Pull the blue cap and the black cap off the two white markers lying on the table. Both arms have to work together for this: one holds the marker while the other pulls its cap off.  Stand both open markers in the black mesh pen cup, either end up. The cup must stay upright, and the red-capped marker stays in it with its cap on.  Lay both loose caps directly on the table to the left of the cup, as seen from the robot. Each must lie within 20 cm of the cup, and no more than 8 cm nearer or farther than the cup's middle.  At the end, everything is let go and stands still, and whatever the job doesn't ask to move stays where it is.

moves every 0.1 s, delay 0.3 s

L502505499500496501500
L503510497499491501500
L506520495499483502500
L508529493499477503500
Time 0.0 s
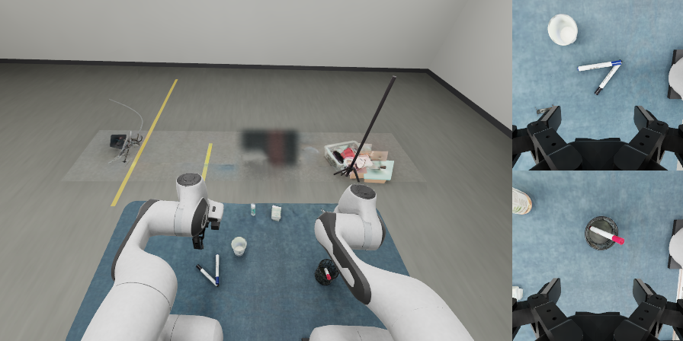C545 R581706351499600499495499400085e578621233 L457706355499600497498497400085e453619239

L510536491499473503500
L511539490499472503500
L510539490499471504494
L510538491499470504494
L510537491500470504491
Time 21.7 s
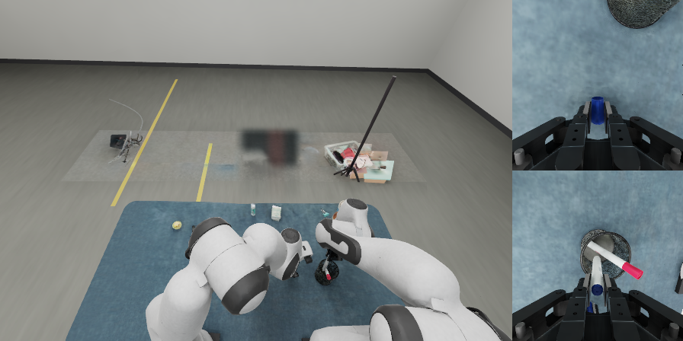C545 R590741353494599485502485401014e583613263 L553773350515599499524496403015e490625301

R496513496502500503490 L506509507
R497513496 L505509507
R497513496 L505509507
R497511497 L505508507
R497508497 L504508505
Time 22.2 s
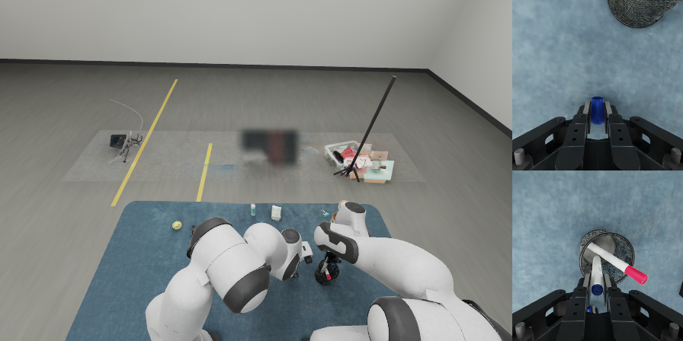C545 R590745352494599485502485401014e583612266 L553774351516599499524496403015e491626302

R497506498 L503506504
R497504498 L502503502
R497504498
R497504498
R497503497 L500498499
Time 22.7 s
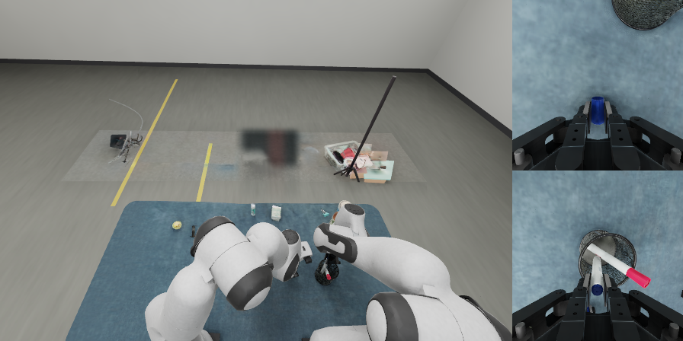C545 R590747352494599485502485401014e583612268 L554776352517599501524497403015e492628303

R498502497 L499498499
R498500498 L499498499
L499498499
R499498500 L499499499
R500498500 L499498499
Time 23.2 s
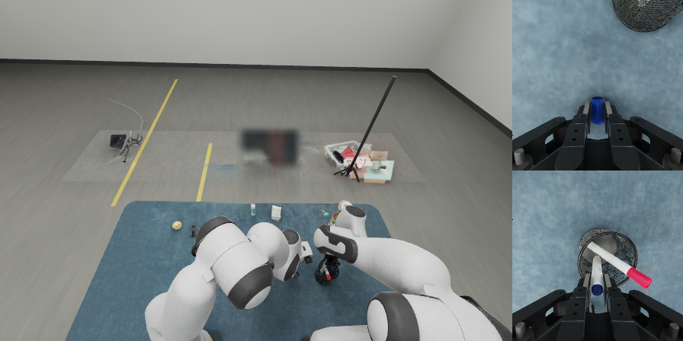C545 R589748351492599486503486401014e583612267 L555776353517598501523497403015e492628304

R500498500 L499498499
L499499499
L499499499
L499499499
L499498499
L499499499
L499499499
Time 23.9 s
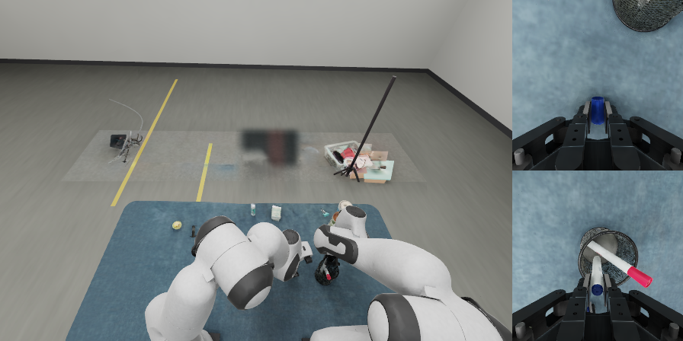C545 R589748351492599487503487401014e583612267 L555776353517598501523497403015e492628304

L499499499
L499499499
L499499499
L499499499
L498499499
L498500498
L498500498
hold
R500500500499500500518 L500500500500500500517
R500500500499500500518 L500499500500500500517
R500500500499500500518 L501499500500500500517
R500500500499500500510 L501500500500500500509
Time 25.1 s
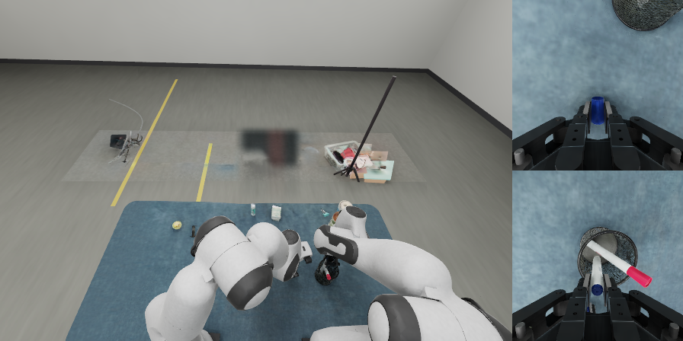C545 R589748351492599487503487401018e583613267 L554776352517598501523497403018e492628303

R501493501 L498488500
R502486502 L496476500
R503474504 L489455499500501501500
R504463506 L482438499500503502500
R505456507 L468431498500507503500
